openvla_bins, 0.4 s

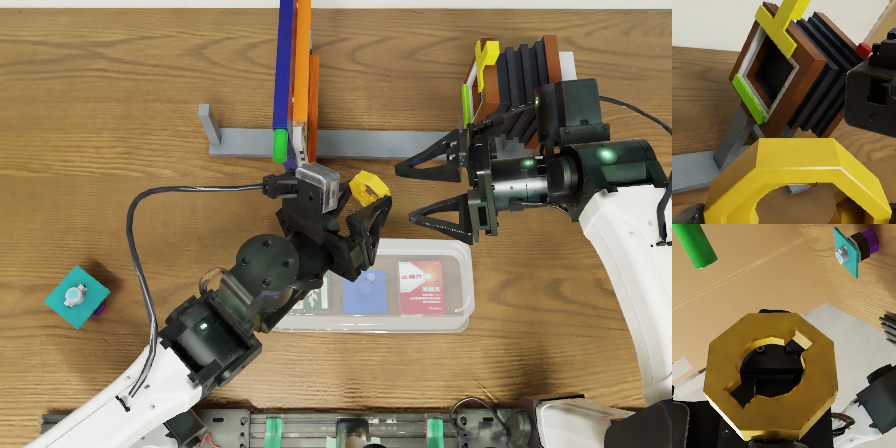R 90 -35 651, -95 9 29, 27 68 68, 73. L 35 -31 660, 64 -64 42, 73 34 -59, 49. Camera 890, 1 -33 -94

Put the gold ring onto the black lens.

131 128 127 129 127 129 199 128 128 128 128 128 128 102
